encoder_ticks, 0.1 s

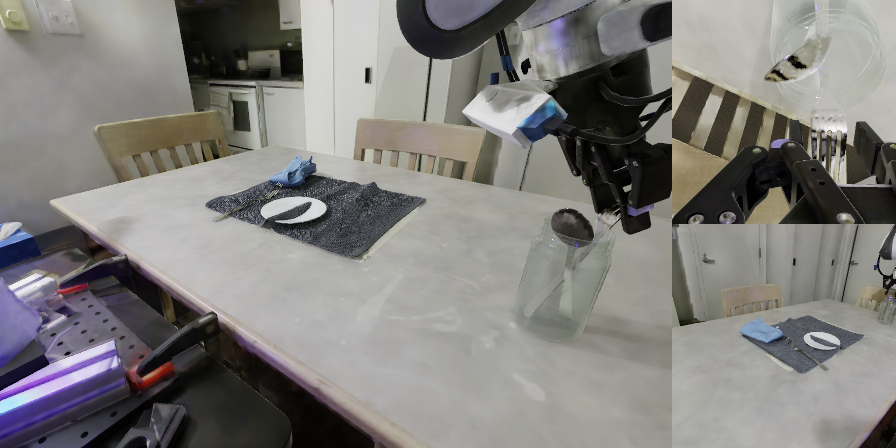R joints -10 31 -31 -119 37 171 -14, 491 -486 151, 26 -38 -89, 84 55 0, 43. Camera 45 -443 299, 71 55 -44, 61 -79 -1
1934,2402,1697,697,2470,3996,1893,43

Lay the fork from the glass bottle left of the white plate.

1946,2411,1684,703,2465,3993,1906,3
